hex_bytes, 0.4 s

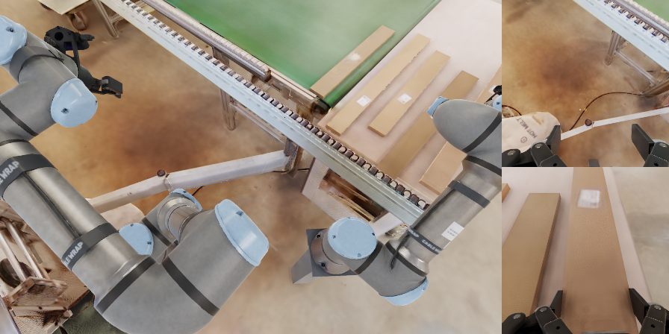R 983 911 741, 44 77 47, 73 0 -68, 82. L -412 539 518, -2 89 46, 100 0 6, 88. Camera 962, -1 88 48, 100 1 0

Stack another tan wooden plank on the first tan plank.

8057E67FF80080080084A800800800800800800000
